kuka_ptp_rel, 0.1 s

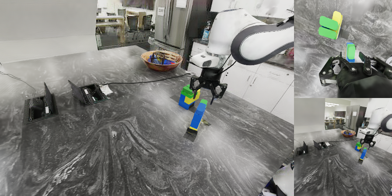R joints 7 -17 -7 -139 -2 122 -92, 442 -3 127, -1 0 -100, -100 -3 1, 71. Camera 383 568 488, 43 -69 -58, -83 -55 4

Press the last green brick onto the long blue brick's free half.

PTP_REL {A1 0.08, A2 -0.52, A3 0.00, A4 1.45, A5 -0.03, A6 -1.95, A7 0.04}
GRIP(70.5)
